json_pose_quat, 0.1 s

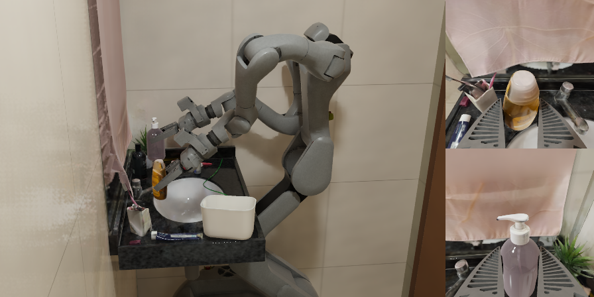R 612 -137 191, 91 -7 -42, -8 -100 0, 72. L 594 188 130, 78 0 -62, 0 -100 0, 69. Camera 534 1786 836, -10 -93 -34, -99 10 0
{"right": {"position": [0.612, -0.137, 0.191], "rotation": [0.022, 0.842, -0.031, 0.538], "gripper": 0.072}, "left": {"position": [0.594, 0.188, 0.130], "rotation": [0.002, -0.901, -0.001, -0.433], "gripper": 0.069}}

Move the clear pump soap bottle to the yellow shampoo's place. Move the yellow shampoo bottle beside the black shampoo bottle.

{"right": {"position": [0.612, -0.134, 0.191], "rotation": [0.021, 0.843, -0.031, 0.537], "gripper": 0.032}, "left": {"position": [0.587, 0.196, 0.139], "rotation": [0.001, -0.900, -0.002, -0.436], "gripper": 0.029}}
